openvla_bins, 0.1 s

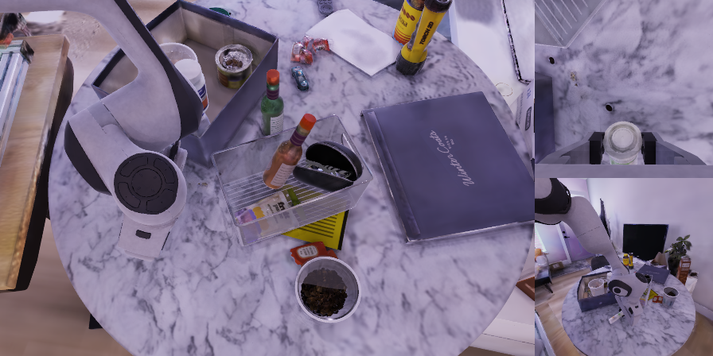R -199 51 669, -23 16 96, -26 94 -22, 33. Camera 670, 0 -45 -89

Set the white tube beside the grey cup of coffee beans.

138 136 117 122 143 111 96
